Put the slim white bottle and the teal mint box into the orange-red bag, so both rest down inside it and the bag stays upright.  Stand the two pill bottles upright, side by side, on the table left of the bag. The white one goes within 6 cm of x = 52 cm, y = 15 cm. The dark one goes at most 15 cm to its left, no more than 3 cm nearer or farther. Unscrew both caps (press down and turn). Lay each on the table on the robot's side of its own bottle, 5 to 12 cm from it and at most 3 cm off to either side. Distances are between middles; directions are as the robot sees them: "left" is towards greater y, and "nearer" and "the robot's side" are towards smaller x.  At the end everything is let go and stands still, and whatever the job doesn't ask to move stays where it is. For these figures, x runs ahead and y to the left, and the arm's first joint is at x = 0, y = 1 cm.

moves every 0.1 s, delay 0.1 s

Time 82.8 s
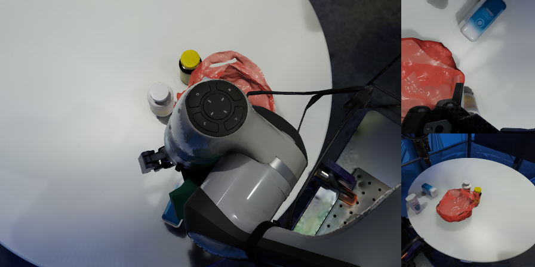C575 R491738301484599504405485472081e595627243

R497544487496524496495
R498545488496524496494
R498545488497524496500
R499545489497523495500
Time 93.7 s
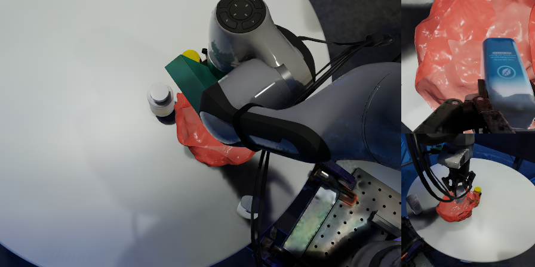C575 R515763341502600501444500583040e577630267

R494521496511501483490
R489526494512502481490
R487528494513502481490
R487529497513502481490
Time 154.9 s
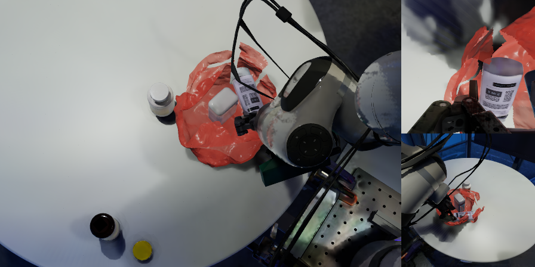C575 R531783338487590543405501469056e577632276

R496520504497499500500
R496519503497499500500
R495519503497499500500
R495520502497499501500
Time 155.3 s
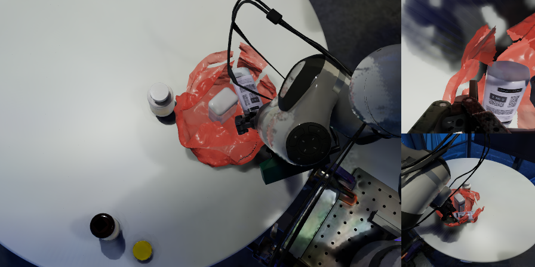C575 R531785339488590543405502469056e576634279

R494520502497499501500
R494521502497500501500
R494518501497500501500
R495516500496499501500
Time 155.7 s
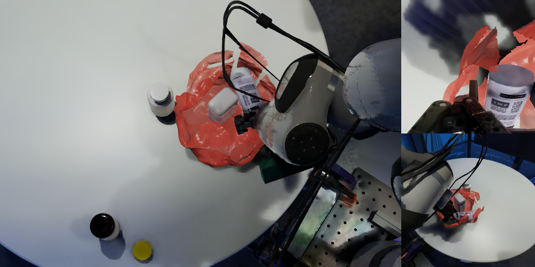C575 R531788340488589543405502469056e574635282

R495513499496499501500
R496511499496499500460
R495510498496499501460
R495510498496499501460
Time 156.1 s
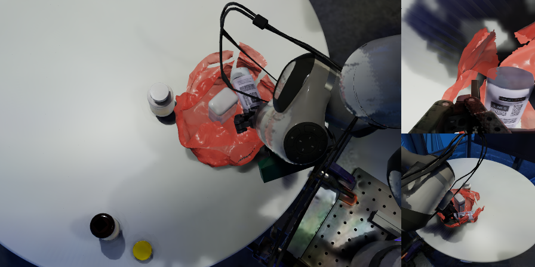C575 R531789341488589543405502469048e574636283

R496510497496499500460
R498510496497500500460
R499509496497500500460
R499509496
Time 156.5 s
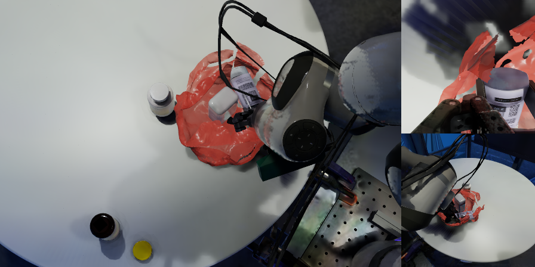C575 R530789341487590542405501469043e574636284

R500508496
R500508495
R500508495
R500508495
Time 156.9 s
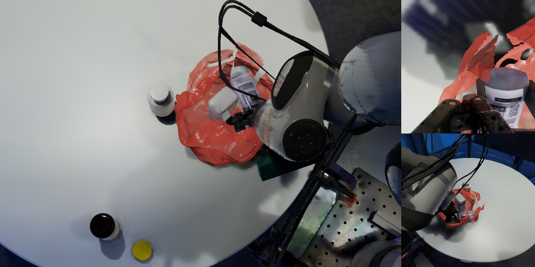C575 R530789341487590542405501469043e574636284

R500508495
R500508495
R500508495
R500508495
R500508495
R500508495
R500508495
R500502492
R500497490
R499493484
R499490479
R500491473497504499490
R502491470498508499490
R503491474499507499490
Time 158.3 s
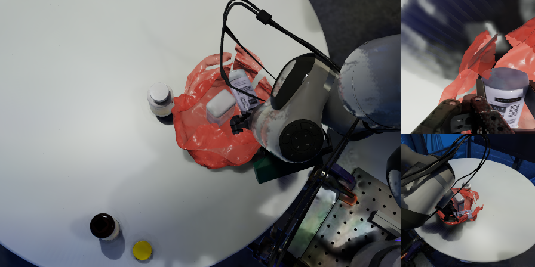C575 R528789338488591540404499472043e574636283

R505493478500508499490
R508494482501508498490
R508496485501508498490
R508496486501507498490
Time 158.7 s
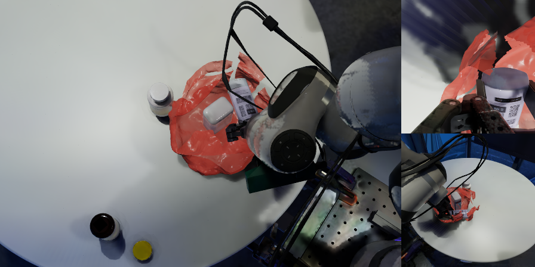C575 R527789333490592539402498480043e573635280

R508499487501505498490
R509502488501503498490
R509504488501502498490
R509504488501502498490
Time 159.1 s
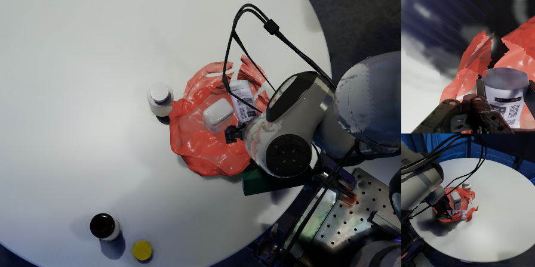C575 R527789332492591540401498483043e573634279

R508504489
R508503489
R508503489
R508503489
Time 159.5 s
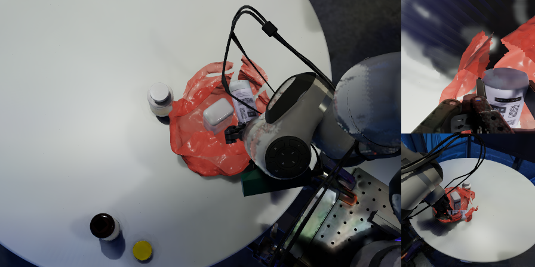C575 R527789332492591540401498484043e573634279

R508503489
R508503489
R508502490
R508502490
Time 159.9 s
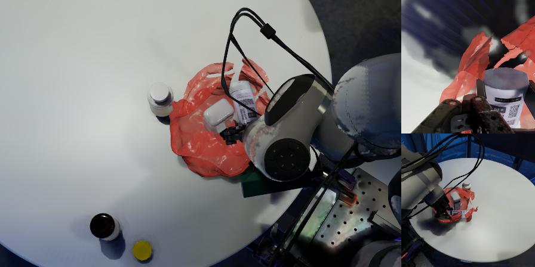C575 R527789331493591541401499484043e573634279

R508502490
R509502495500499498490
R510502499500498497490
R511502504499496497490
R512502508499495497490
R513501512499494498490
R513500515499494498490
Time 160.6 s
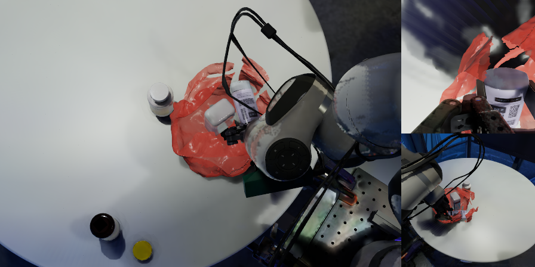C575 R528789332493591541402500481043e573634279

R511497513498495498490
R508493510497497498490
R504491506494498499490
R501489504493499499490
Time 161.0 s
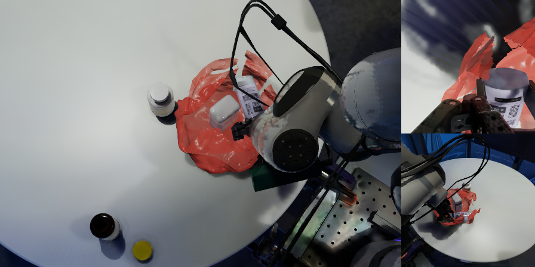C575 R531789335493592539402502478043e574634280

R500487501492498499490
R501485500492498499490
R502483498492498499490
R503481497492498499490
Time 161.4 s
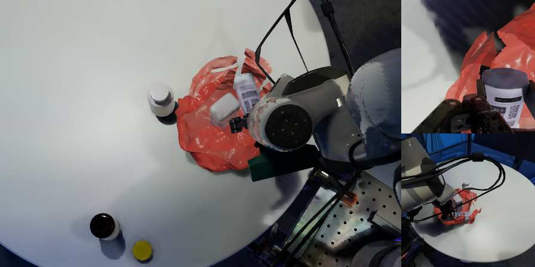C575 R530788336496595530402502478043e575634279

R504480496493498499490
R506480496493498499490
R508482498496498499490
R509484499
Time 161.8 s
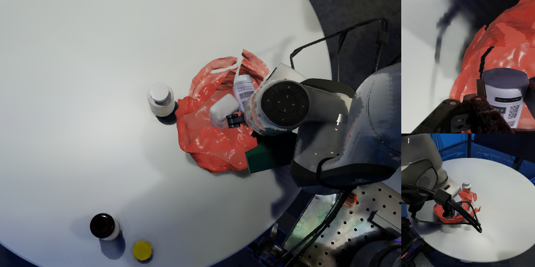C575 R529786335495598522403500478043e577633277

R509487500
R508489501
R507489502
R506489503
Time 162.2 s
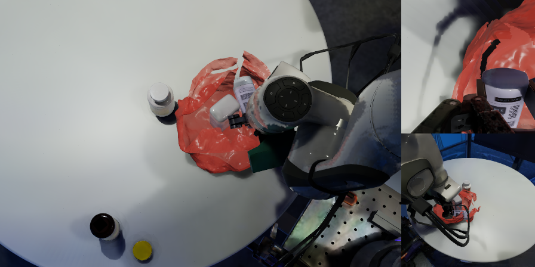C575 R530785334495598520403500476043e578632275

R505489503
R504492501
R502495500
hold
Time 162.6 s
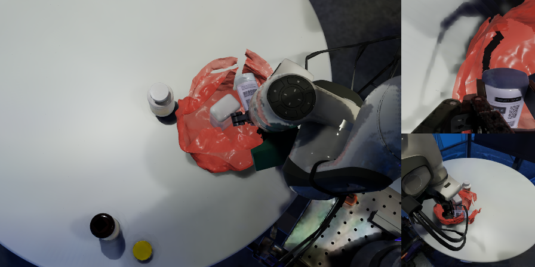C575 R531782335496598521403501476043e580631272

hold
R499502500
R499502501
R499502501
R499502501
R499502501
R499502501
R499502501
R499502501
R499502501
R499502501
R498502501
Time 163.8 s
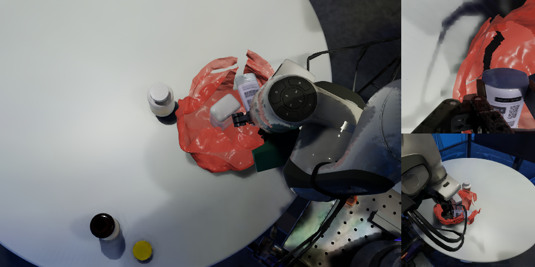C575 R531782335496598521403501476043e580630271

R498501502
R498500502
R498500502
R498500501
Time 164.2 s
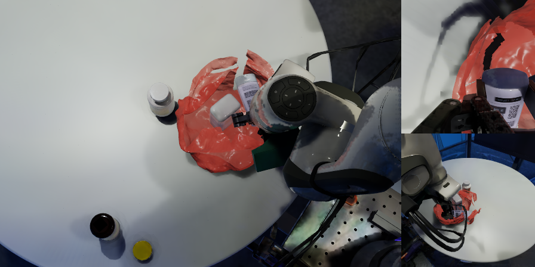C575 R531782335496598521403501476043e580630272

R499500501
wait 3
R498497496
R497494493
R495492489500503501490
R495490487500506501490
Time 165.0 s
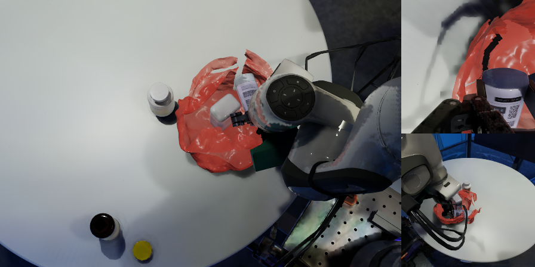C575 R530782335496598521403501477043e580631272

R497490485500509500490
R499490483501511499490
R500491481499513499490
R500492480498513499490
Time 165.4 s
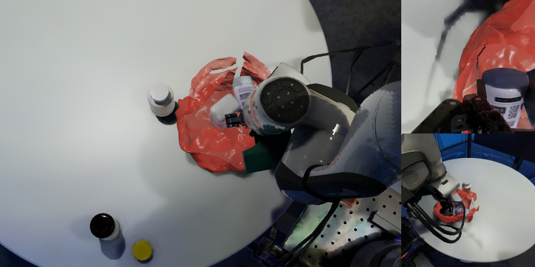C575 R528781333496598520401499483043e579630270

R501495481497513499490
R501496482497512499490
R502497484498510499490
R503499486498508499490
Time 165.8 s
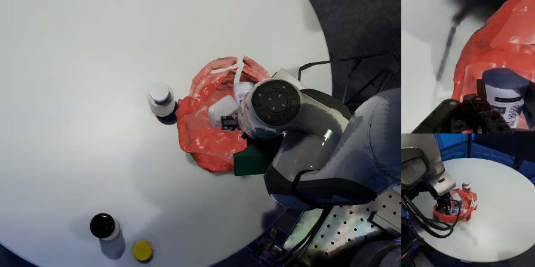C575 R527781329498598517400499494043e579630269

R503501488498506499490
R503503488497505498490
R502503489498504498490
R502502490498503499490
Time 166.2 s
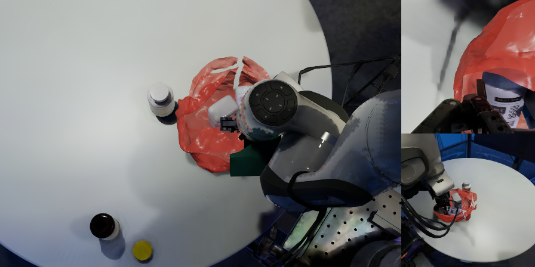C575 R527782328499599516400499498043e578630268

R501501492
R502500493
R502500493
R502500493
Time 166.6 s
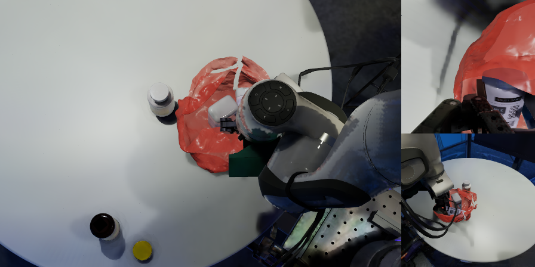C575 R526782327499599515400499500043e578630268

R502500494
R502500495
R502499496
R502499497
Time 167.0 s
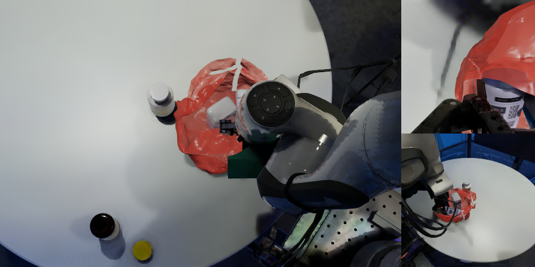C575 R526783326500599514400500500042e578630268

R502499498
R502498499
R501497501
R500497502
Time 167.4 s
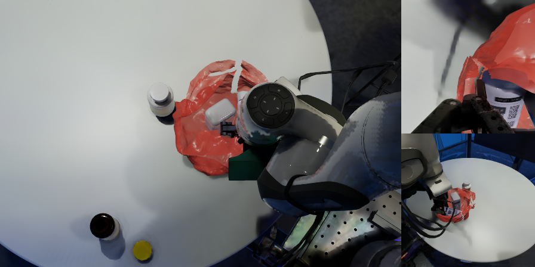C575 R527783325500599513400500501042e578630268

R500497502
R500498501
hold
hold
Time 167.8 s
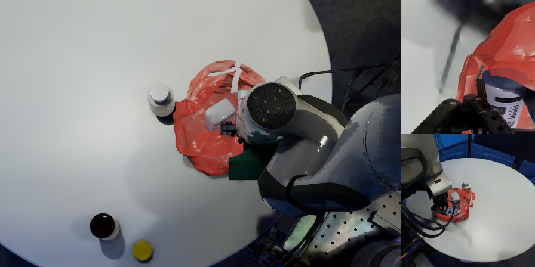C575 R527782325500599514400500501042e578630267

hold
hold
hold
hold
hold
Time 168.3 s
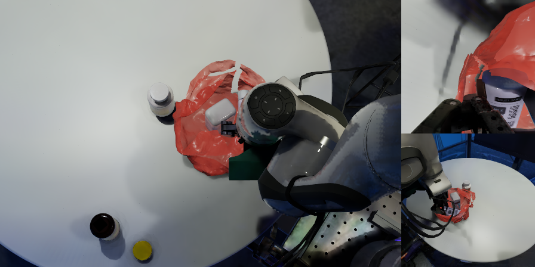C575 R527782325500599514400500501042e578630267

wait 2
R500503501
R500506501
R500507504
R500507507
R499507510
R498507513
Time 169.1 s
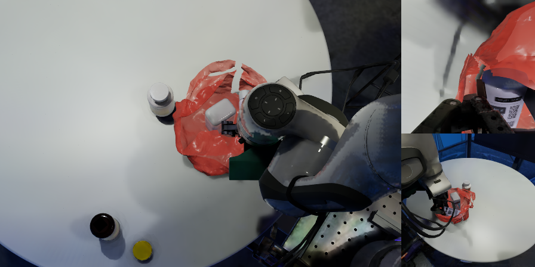C575 R528783325501599514400500502042e578630268

R497506515
R496506517
R496506515
R497507512
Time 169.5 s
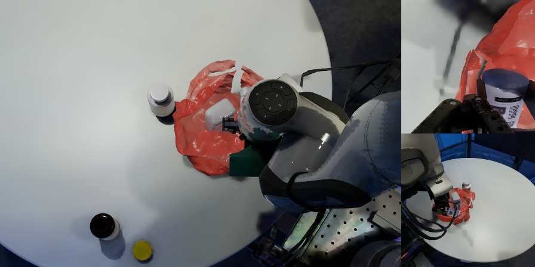C575 R528782327500599514400500503042e578630268

R497507510500497500490
R498507509500497500490
R498506509500497500490
R497506509
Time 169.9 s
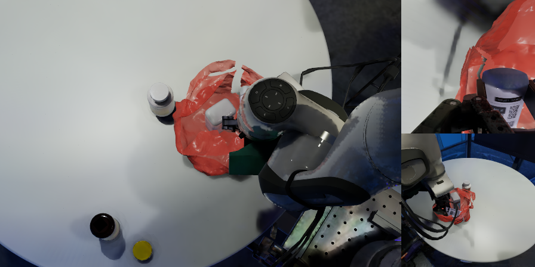C575 R528783328501599514400500503042e578630269

R497505508
R498505506
R499503504
R500502502
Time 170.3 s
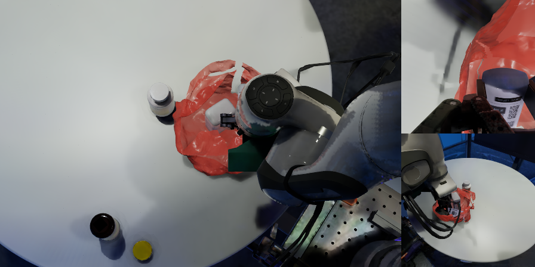C575 R527784330501599514400501501042e577631271

hold
hold
R501500498
R501500498
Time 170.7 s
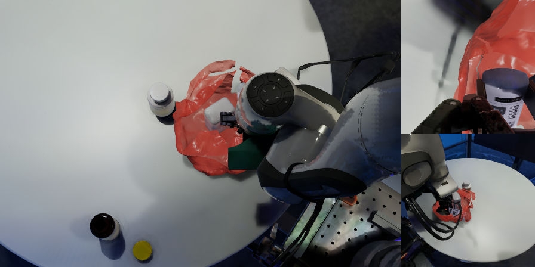C575 R527784330500599514400500500042e577631272

R501500498
R501500498
R501500498
R501500498
R501500498
R501500498
R501500498
R501500498
R501500498
R501500498
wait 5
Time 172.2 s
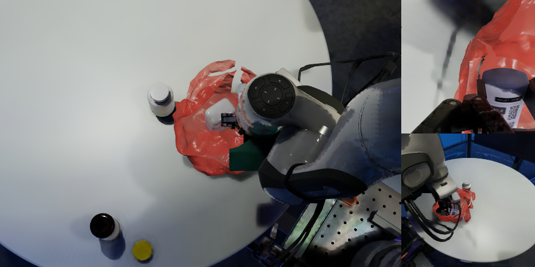C575 R527785330500599514400500500042e577631272

hold
R499499497
R499498493
R499498490
R499498488
R499497489
R498497490
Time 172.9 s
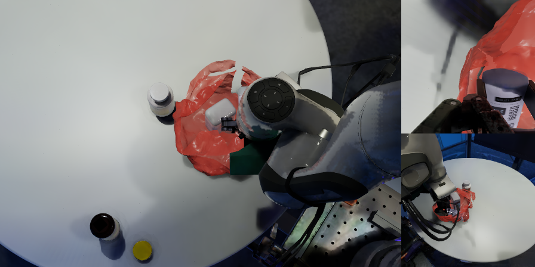C575 R527785327500599513400500499042e577631271

R498496490
R497496490
R497496492
R497496494
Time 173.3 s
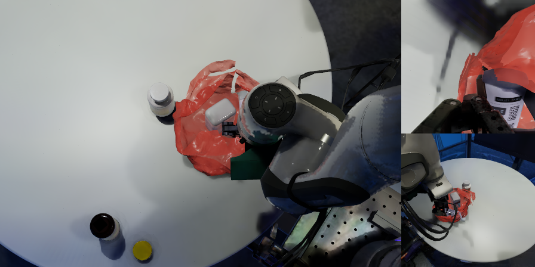C575 R528785325500599513400500499042e577631270

R497496496501501500514
R497496498501501500514
R497496499501501500514
R498497500501501500507
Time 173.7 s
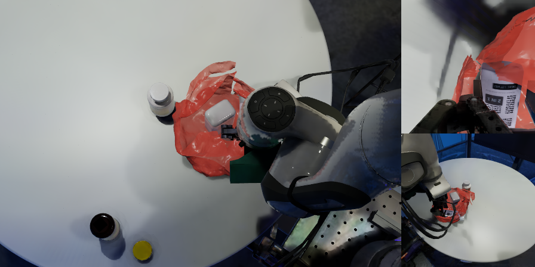C575 R527785324500599513400500500053e577630270

R500498501
R502499502
R503500502
R502501502
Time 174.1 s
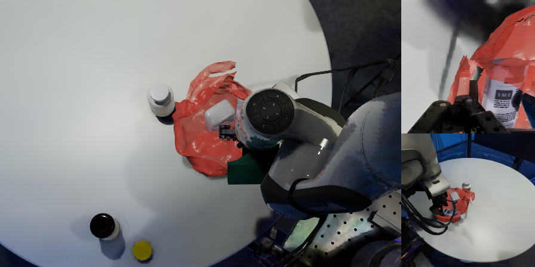C575 R526784324500599514400500501056e577630269

R502501501
hold
hold
hold
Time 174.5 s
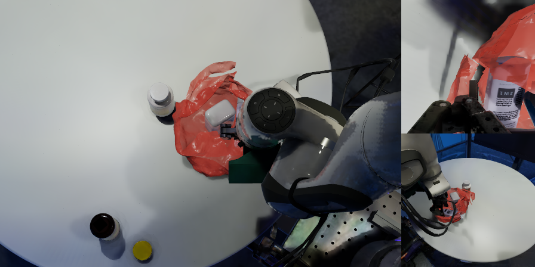C575 R527784324500599514400500501056e578630268

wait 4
R499486501
R499473501
R497459501
R495450500
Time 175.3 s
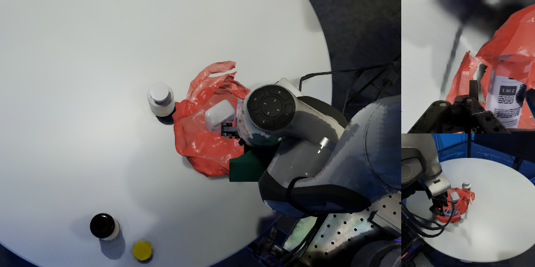C575 R527780325501599513400501501056e580629264

R485452503499499501500
R476458506
R466470511497499501500
R460480514496500501500
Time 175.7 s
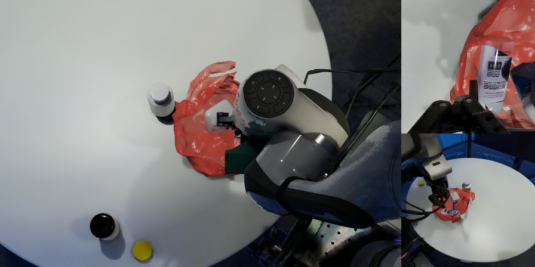C575 R524768326501599514400501501056e584627256

R455490517495500501500
R452496518494500501500
R449503519493500501500
R447506519492500501500
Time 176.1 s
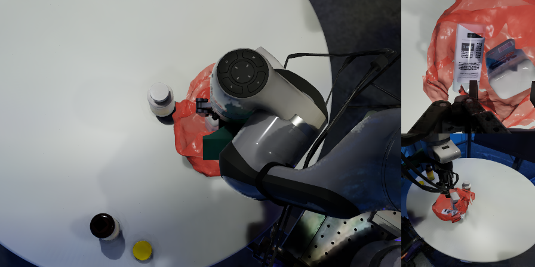C575 R514762331501599513400501500056e582628258

R446509520492501501500
R445510520493501501500
R445511520493501501505
R446511519493502501505
